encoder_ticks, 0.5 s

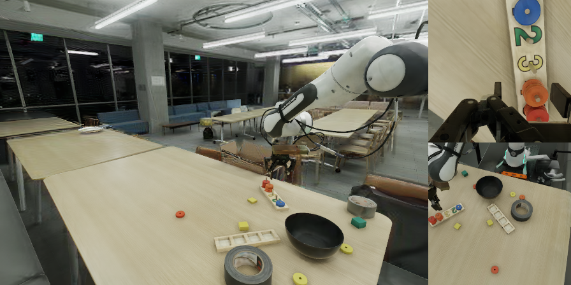R joints -11 28 -15 -101 10 129 16, 606 -268 97, 0 1 -100, 72 69 1, 56. Camera 189 554 508, 69 -68 -26, -71 -71 -1
1926,2366,1877,898,2158,3519,2230,56

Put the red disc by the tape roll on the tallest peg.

1955,2061,1809,480,2137,3593,2478,56
